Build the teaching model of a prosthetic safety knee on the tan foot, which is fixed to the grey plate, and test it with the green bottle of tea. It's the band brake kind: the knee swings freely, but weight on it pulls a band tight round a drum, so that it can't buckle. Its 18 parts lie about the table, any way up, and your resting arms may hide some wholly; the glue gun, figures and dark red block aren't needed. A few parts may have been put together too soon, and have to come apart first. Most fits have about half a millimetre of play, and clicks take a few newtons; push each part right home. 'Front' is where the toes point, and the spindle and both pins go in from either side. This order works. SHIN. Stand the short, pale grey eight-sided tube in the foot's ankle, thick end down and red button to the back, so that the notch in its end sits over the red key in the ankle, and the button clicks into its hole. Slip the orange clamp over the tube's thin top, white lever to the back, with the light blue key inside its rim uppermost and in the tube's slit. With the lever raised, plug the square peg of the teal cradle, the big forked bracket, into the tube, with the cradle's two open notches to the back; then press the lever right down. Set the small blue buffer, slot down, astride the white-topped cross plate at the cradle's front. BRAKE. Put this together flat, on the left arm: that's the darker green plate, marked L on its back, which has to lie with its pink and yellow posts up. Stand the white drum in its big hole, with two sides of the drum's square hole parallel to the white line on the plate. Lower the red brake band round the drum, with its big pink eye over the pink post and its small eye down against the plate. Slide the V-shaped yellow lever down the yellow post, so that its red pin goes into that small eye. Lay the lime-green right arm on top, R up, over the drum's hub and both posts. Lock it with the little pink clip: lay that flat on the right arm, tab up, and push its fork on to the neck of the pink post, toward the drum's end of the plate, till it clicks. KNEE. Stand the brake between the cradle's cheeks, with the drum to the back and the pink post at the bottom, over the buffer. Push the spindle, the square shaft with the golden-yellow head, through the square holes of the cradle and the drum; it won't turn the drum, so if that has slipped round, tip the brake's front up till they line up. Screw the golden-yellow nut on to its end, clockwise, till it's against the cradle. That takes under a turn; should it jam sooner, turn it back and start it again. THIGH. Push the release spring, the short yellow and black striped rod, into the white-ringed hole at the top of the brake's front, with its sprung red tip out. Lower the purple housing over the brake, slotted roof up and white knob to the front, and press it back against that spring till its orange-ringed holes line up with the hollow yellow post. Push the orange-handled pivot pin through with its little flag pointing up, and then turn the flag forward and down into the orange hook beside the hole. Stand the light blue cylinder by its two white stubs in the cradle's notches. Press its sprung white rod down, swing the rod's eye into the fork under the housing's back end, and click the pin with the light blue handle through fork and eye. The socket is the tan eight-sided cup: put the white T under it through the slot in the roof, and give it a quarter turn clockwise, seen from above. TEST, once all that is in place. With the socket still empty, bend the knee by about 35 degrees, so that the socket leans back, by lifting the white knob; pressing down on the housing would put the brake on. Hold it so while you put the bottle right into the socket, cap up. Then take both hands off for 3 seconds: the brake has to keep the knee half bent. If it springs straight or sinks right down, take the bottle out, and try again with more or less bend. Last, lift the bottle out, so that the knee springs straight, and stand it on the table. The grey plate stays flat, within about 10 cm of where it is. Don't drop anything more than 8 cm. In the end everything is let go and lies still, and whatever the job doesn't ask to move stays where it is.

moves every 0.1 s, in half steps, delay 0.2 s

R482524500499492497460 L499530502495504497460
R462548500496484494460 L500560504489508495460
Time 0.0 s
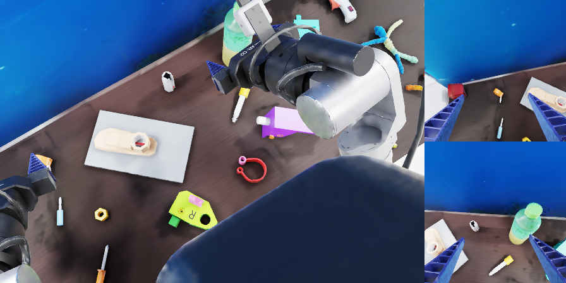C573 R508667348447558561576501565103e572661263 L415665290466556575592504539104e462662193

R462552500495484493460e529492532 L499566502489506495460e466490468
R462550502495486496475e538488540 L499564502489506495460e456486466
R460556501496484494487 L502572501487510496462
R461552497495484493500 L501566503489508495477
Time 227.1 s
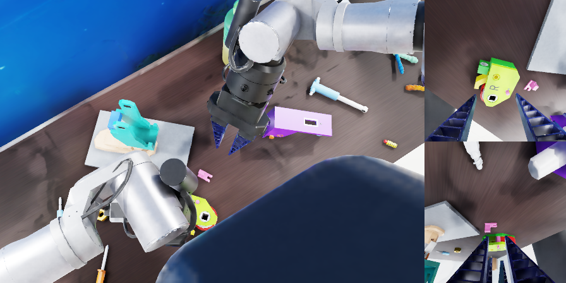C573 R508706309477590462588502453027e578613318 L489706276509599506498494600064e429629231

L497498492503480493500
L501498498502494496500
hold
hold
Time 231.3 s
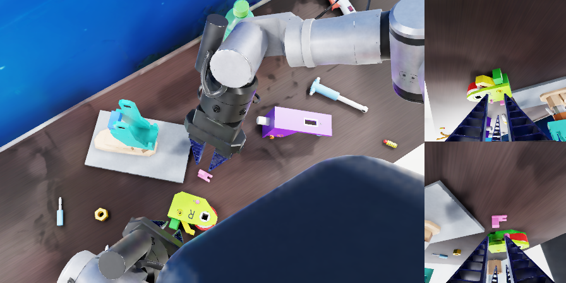C573 R497710301480590462588500453027e569616318 L483706269516593533416495554027e446656185

L500508496503480493500
L500510500502492496500
L501510503501494498500
L501512503501494498500
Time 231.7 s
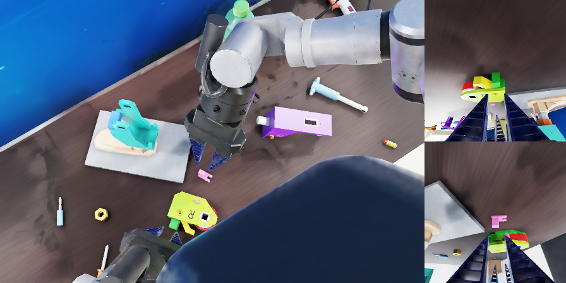C573 R497710301480590462588500453027e569616318 L481708267513591539406499535027e452656176

L503512504501496498500
L504514502501496498500
L504510502
L504504500
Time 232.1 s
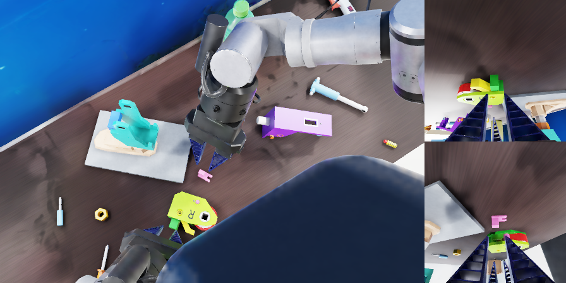C573 R497710301480590462588500453027e569616318 L481710268512591540405499531027e453657175

hold
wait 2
R495512496
R493522492
R492526489
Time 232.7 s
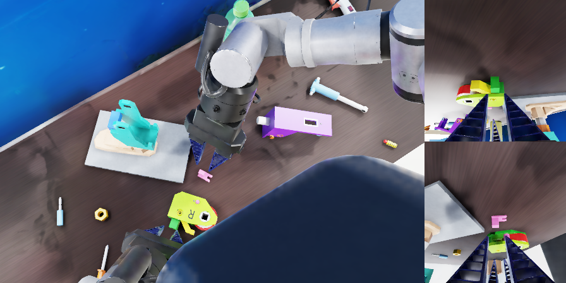C573 R497710301480590462588500453027e569616318 L481711268512591540405500530027e454657175

R494514495
R496512494
R496512494
R497514492
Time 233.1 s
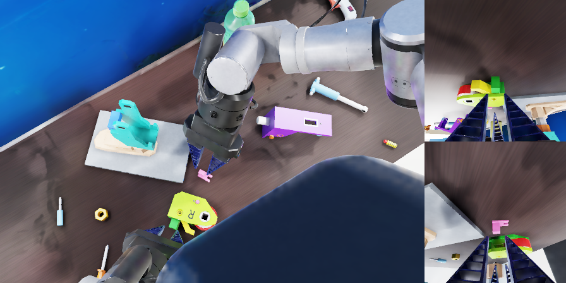C573 R496714300480590462588500453027e567619317 L481711268513591540405500530027e454657175

R496512494
R495512493
R495512493
R496510494
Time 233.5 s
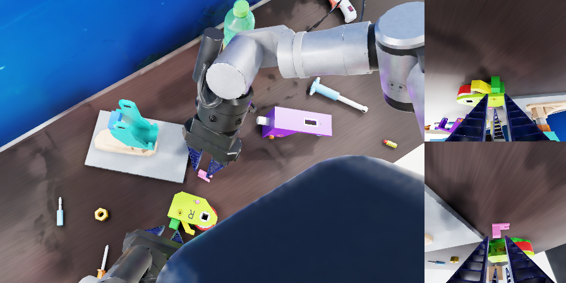C573 R496716299480590462588500452027e566620316 L481711268513591540405500530027e454657175

R499504497500500500472
R498500499499500502472
R498500499499498502484
R498500499500500500488
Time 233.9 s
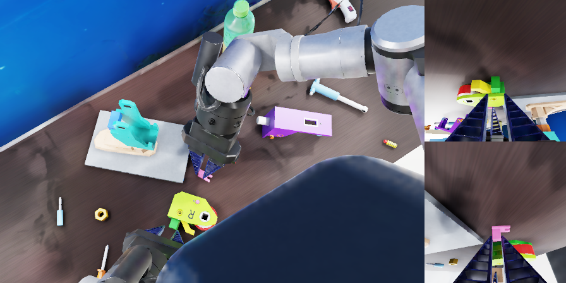C573 R495718298480590462588500453014e566621316 L481711268513591540405500530027e454657175

R498500499500500500488
R499500497500498500489
hold
hold
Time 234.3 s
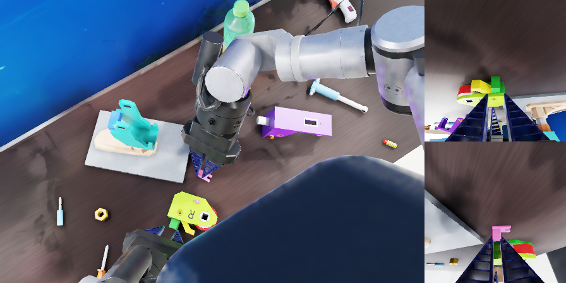C573 R495718298480590462588500453012e566621316 L481711268513591540405500530027e454657175

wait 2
R499480497
R497460496
R487452485502492501490
R477454469502486501490
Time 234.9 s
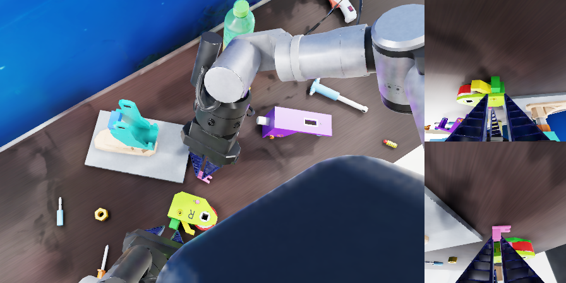C573 R495717297480590462588499453012e566621316 L481711268513591540405500530027e454657175

R474468461502486501490
R478482463500486500490
R484490468500488500490
R484490477502492501490
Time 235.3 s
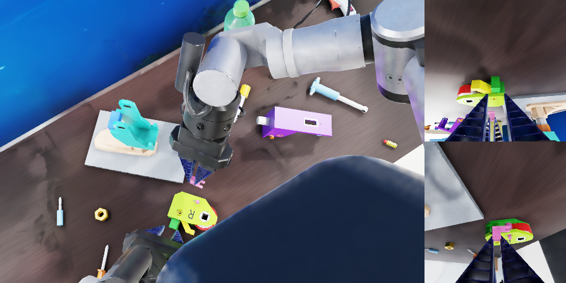C573 R491708292483591461592500460012e563616318 L481711268513591540405500530027e454657175

R488492483500494500490
R489498486499494502490
R492502489
R493504492500496500490
